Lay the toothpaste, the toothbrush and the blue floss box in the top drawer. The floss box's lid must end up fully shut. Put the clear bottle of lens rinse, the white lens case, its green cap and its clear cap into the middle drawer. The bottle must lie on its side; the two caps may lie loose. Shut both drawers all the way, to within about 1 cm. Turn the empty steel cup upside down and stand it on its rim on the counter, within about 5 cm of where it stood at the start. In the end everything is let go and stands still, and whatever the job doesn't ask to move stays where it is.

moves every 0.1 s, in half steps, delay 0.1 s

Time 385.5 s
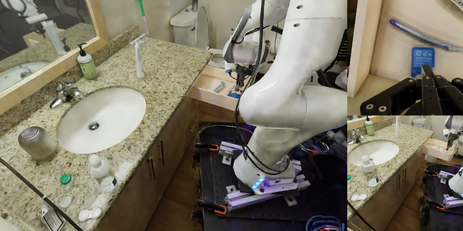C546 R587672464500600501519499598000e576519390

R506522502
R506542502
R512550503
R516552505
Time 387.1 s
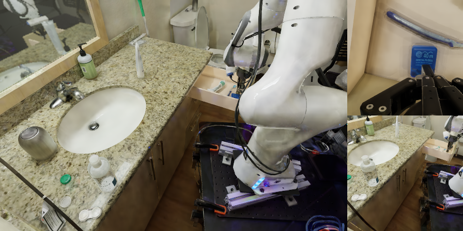C546 R589675465501600500519500598001e576520392

R500330494507480507509
R499326486509472507500
R502328480511466509504
R500330480513464509507
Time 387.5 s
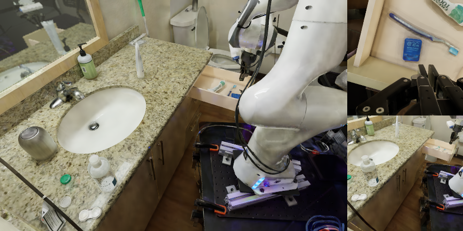C546 R589651467499600503509497600011e576510378

R499334482515464511514
R497336484515464509508
R497384484511474507506
R497434486508486505500
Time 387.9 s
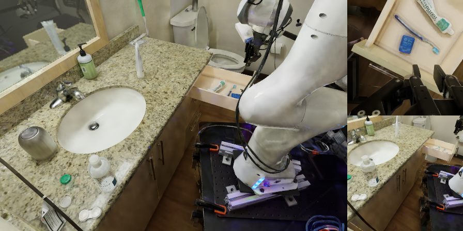C546 R589627466493599509491490599026e575503361

R499478488504494502500
R501502492
R502508496
R504506500
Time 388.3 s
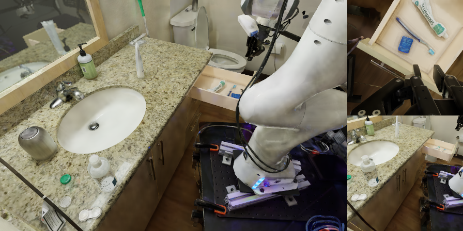C546 R589621464491599511487488598025e575501355

R504502502
R506502504
R504500504
R502500504
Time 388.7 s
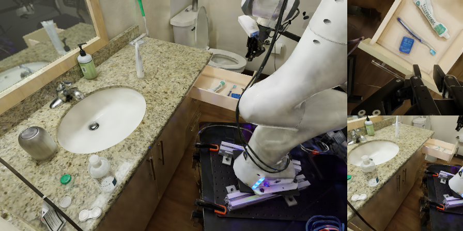C546 R589621464491599510487488598025e575501355

R500500504
R500502504
hold
hold
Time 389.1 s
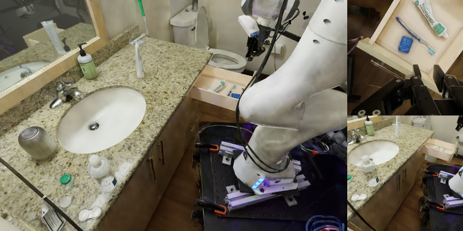C546 R589621464491599511487488598025e575501355

hold
Re502500504
R502506500498496502500e501502506
R504510498498494502500e503502510
R508516497498490504500e505504514
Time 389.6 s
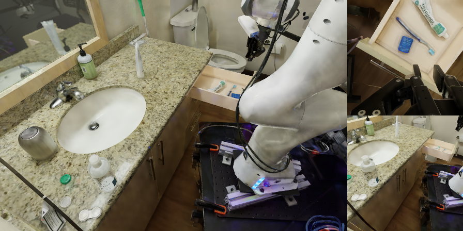C546 R589622464491599511486488598025e575501355

R514522497498486506500e506506521
R518526496497482508500e510506525
R522532496499478510500e511508531
R526534496499474512500e513510535
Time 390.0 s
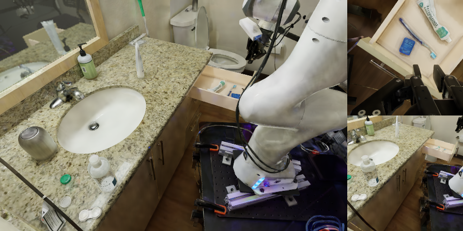C546 R590625463487599510480488597025e576502357

R528538496501472514500e515512539
R530540496501470514500e516514544
R530542498503468514500e518516546
R530544500505466516500e520518550
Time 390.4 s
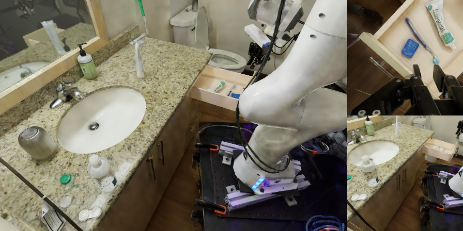C546 R593631461479597509467484593025e577503361

R532544501507464517500e520520552
R534546499509464517500e522522552
R534546499511462517500e522524552
R534544501513462517500e524526552
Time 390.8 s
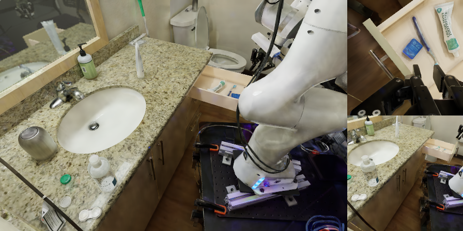C546 R598638460471595510454477586025e580505367

R534544501515464515500e524526552
R536544503517464515500e526528550
R536544503519466514500e526528548
R536542503519466512500e526530548
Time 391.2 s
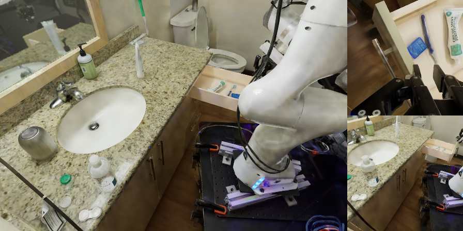C546 R602646458462592512442466574025e583508373

R538542503521468512500e524530546
R536538505521468510500e522530544
R536536505523470508500e523530540
R536534505522474506500e521528538
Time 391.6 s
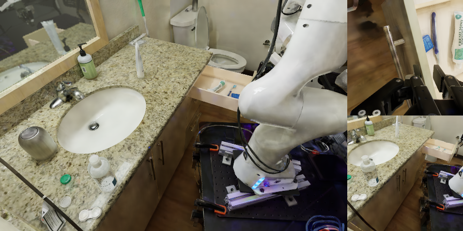C546 R608653457456589516433456560025e587511378

R534530505522476506500e521528534
R532528507520478504500e519526532
R529524508520480504500e518524528
R525520508516482503500e514522525
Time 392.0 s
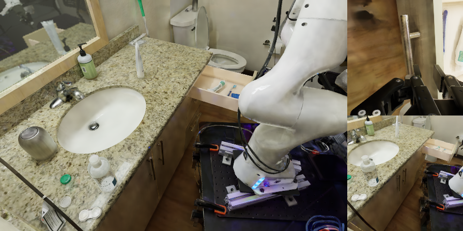C546 R612658456454586521428449547025e589515382

R521514508514484503500e512518521
R517508509512488503500e509516517
R513504511508490503500e507512513
R509498511506494502500e503508510
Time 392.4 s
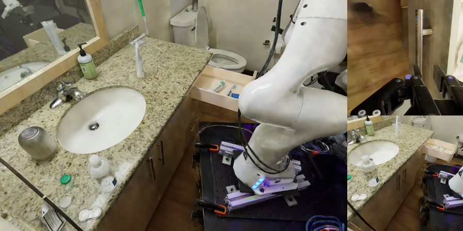C546 R615661455452585524425447540025e591517384

R505496510502496502500
R503494510
R503494510
R503494510
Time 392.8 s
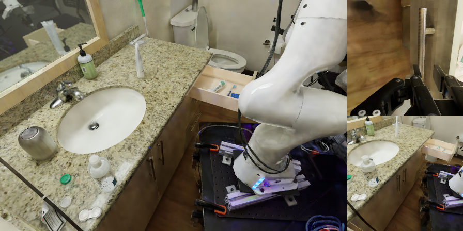C546 R616662455452584525425446538025e592517385

R503496508
R502498504
hold
hold
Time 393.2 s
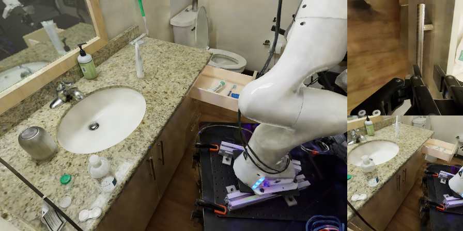C546 R616661457451584525425445537025e592518385

hold
hold
hold
hold
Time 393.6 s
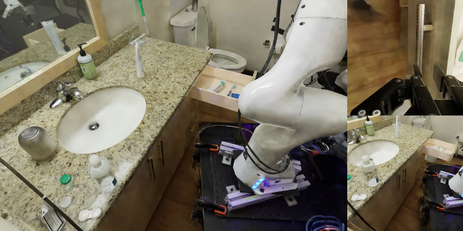C546 R616661457451584524425445537025e591518386

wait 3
R492514501
R485530507
R479544508
R475554514
R478552520
R482548523
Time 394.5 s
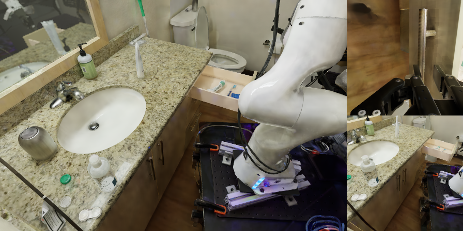C546 R614665456450584523425445537025e591519388

R488538521504502496500
R492530519504502494500
R495524518504502496500
R495520518504504496500
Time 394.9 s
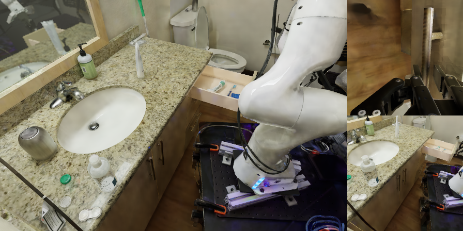C546 R611670457450584522425445537025e592523391

R497516518504504496475
R499512516504504496475
R499510514504502496477
R501508512504502496486
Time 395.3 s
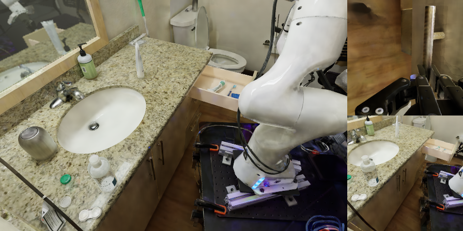C546 R610672458450584522425446537013e592524392

R501508512504502496488
R501508512504502496488
R501508512504504496488
R501508512
R501508512
R501508512
R501508512
R484508521506504500490
R467506529507504507490
R440506541511504513490
R415504553514504521490
R417504551514504519490
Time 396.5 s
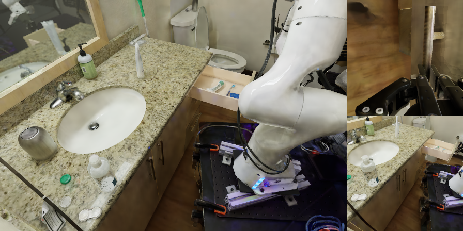C546 R608672459448583523426444536012e591524392

R411504557514504523490
R407504559514502525490
R407502559516502527490
R403502560516504529490
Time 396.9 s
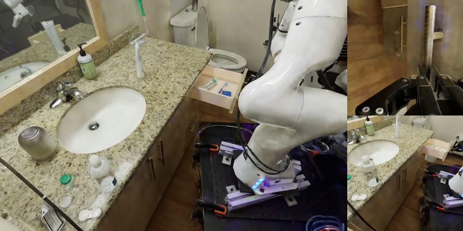C546 R596672465441576527431435533012e591525394

R401500562518504530490
R401500562518504530490
R401500562518504530490
R399498562516504529490
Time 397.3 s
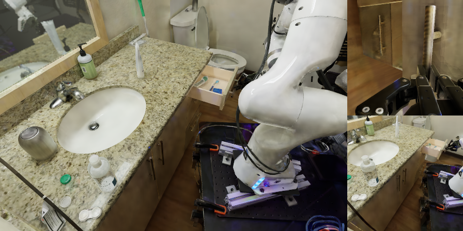C546 R583672471433567531440426529012e591528397

R403498562516504529490
R401498562516504529490
R401496562517504532490
R403496562517504532490
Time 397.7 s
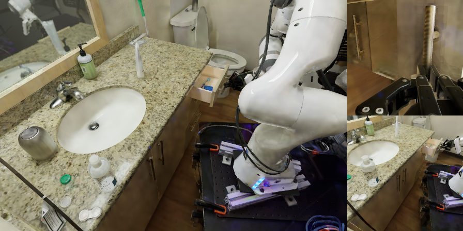C546 R570671477425557535449418525012e591532400

R403496562517504532490
R401494562517504532490
R405494562516504529490
R409494561514504523490
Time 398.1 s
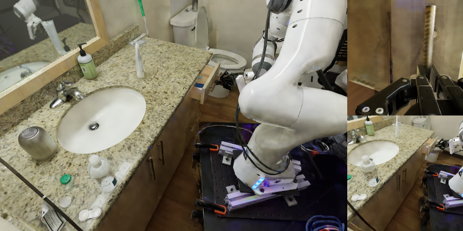C546 R557671483419544538460410519012e591537404

R417496555510504519490
R430496550509506515490
R449496540507506511490
R457496537505506506490
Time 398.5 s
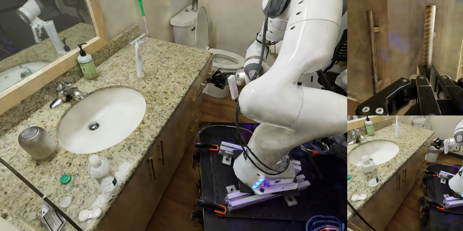C546 R546671488415537539467407516012e591542407

R463496535504506504490
R463496535504506504490
R463496533504506502490
R469496532504506502490
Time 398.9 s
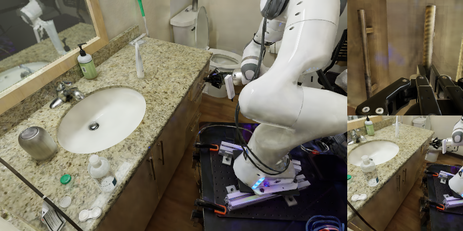C546 R542671490415535539469406515012e590543408

R469496532502506502490
R471496532502506500490
R469496532502506500490
R469496532502506500490
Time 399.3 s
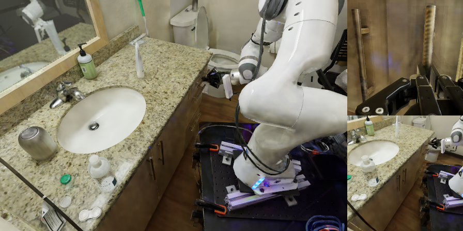C546 R540671491415534539469406515012e589544408

R473496530502506500490
R480496526502506500490
R484496525502506500490
R488496523502506500490
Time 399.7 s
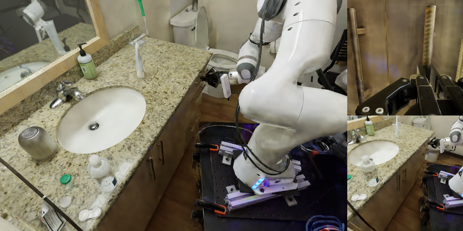C546 R538671492415534539469406515012e588544409

R488496523502506500490
R488496523502506500490
R490496521502506500490
R490496521502506500490
R490496521502506500490
R501496516502506500516
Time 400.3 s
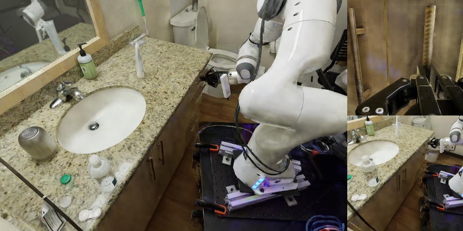C546 R537671493415534539469406515012e588544409

R509496513502506500516
R509496513502506500516
R510500505500504500508
R521500490
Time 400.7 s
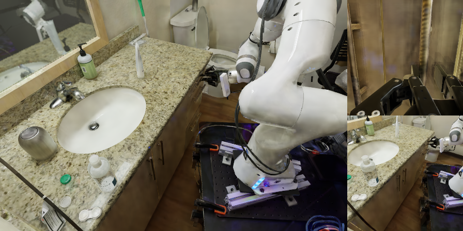C546 R538670495415534541470406514028e588544409

R534496481
R555492470
R574486458498502498500
R574512450493500489500
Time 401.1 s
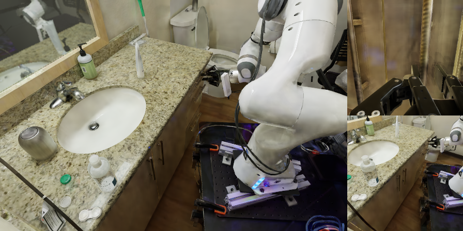C546 R541670495416534542469406515028e589544408

R567536443490498481500
R545536445490496481500
R522554456486494477500
R507564462486494475500
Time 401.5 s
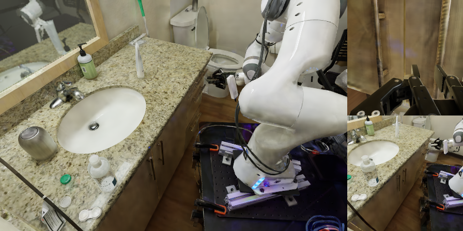C546 R550675493419540543464408518028e591544408

R501572468486494475500
R498558472488494481500
R502554478489496485500
R509550487489498485500
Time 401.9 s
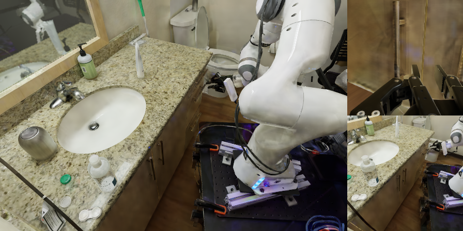C546 R549682490423550540455413521028e588545409

R513548489489498487500
R513544491491500487500
R511538489491500489500
R511534489491500491500
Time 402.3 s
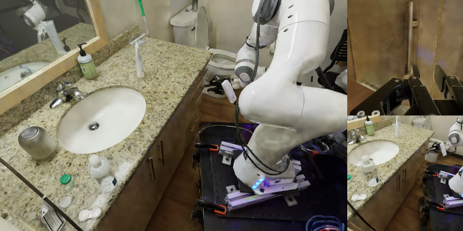C546 R549688490426555538450417523028e586548411

R511530491491500491500
R511530491491500493500
R511530491491500493500
R511524489491500493500
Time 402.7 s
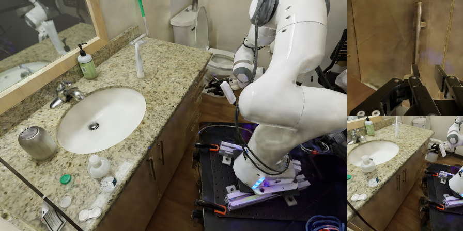C546 R548691490427558537447419523028e584549412

R511520489490502495500
R513514489492502495500
R513510489492502497500
R513508489492502497500
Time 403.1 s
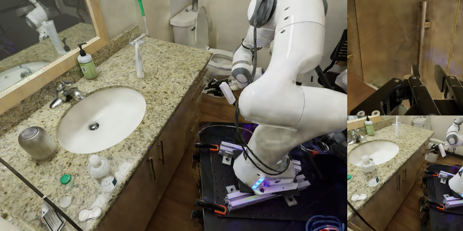C546 R548693490428559537446420524028e584550412

R513508489492502497500
R509508489494500498500
R505506490
R501504490
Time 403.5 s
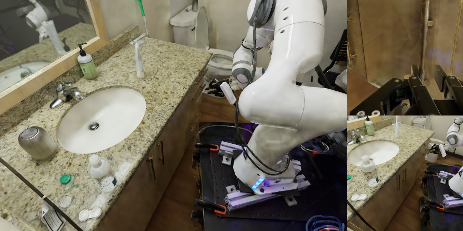C546 R550694490429561536445421527028e583550412

R501502492
R500500494
R500498496
hold
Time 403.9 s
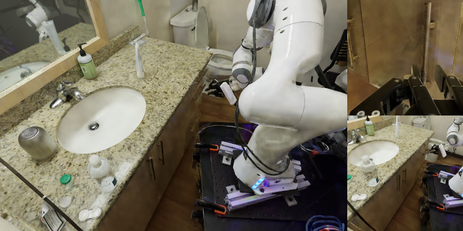C546 R550694489429561535445421527028e583551412

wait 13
R488506505
R477514512
R462524517
R454532524
R453540530
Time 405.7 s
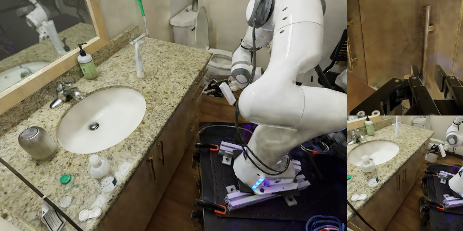C546 R547694488429561534445421526028e582551413

R459544535
R467542535
R473540536500506502500
R479534534502508502500
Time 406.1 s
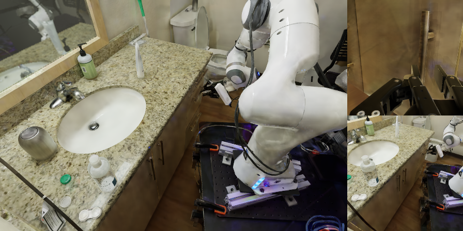C546 R542697489428562532444421526028e580554414

R483532535502508502500
R485528533502508500500
R485528531502508500500
R488524527502508500472
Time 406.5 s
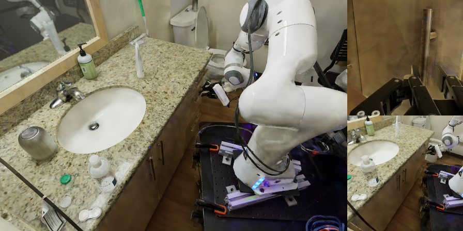C546 R540699491428562532444421526028e579556415

R490522525502506500472
R492520523502506500474
R494518524502506500484
R492516523502506502489
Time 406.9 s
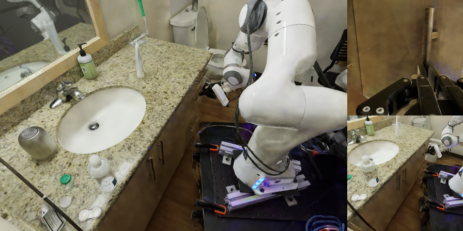C546 R539700491429562532444422526011e579557415

R492516523502506502489
R492516523502506502489
R492516523502506502490
R492516523502506502490
R492516523502506502490
R492516523502506502490
R509514517502506502490
R525514508502506502490
R553512494502506500490
R580512482500506498490
R582512479500506498490
R603512470499506492490
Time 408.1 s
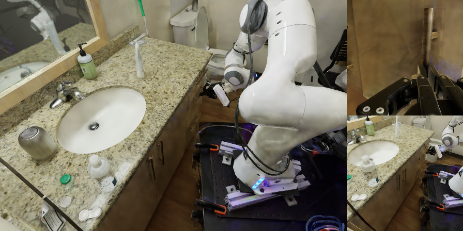C546 R541700490428562532445421527011e580556415

R615512463499504488490
R620512462497504486490
R626512458497504484490
R628512456497504482490
